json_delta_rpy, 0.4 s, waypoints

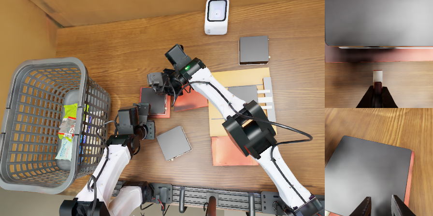R 388 205 62, -17 74 -65, 97 23 0, 21. L 257 256 34, 37 -1 -93, -4 -100 0, 6. Camera 145 -11 858, 21 24 -95, 4 -97 -24

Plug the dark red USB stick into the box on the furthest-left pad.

{"right": {"position": {"x": 0.0, "y": -4.6, "z": -24.2}, "rotation": {"roll": -1.9, "pitch": 1.0, "yaw": -1.0}, "grip": 0.19}, "left": {"position": {"x": 15.9, "y": 1.1, "z": -1.5}, "rotation": {"roll": 0.1, "pitch": 0.0, "yaw": 0.2}, "grip": 0.00}}
